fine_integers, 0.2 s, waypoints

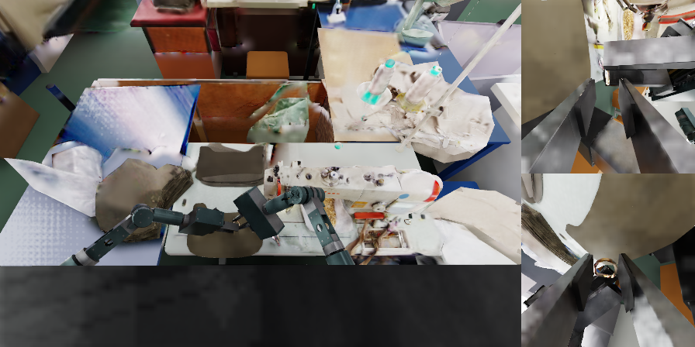R 336 67 135, 0 58 -82, -70 -58 -41, 25. L 316 89 137, 0 -82 -58, -1 -58 82, 23. Base. Camera 112 -2 886, 48 0 -88, 0 -100 0
33622,6678,13481,-23636,9684,3117,2481,31575,8879,13685,21881,-52,55,2296,0,0,0

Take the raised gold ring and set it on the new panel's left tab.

33636,6681,13505,-23631,9683,3114,1977,31769,8766,13653,21887,-18,52,0,-2,-2,0
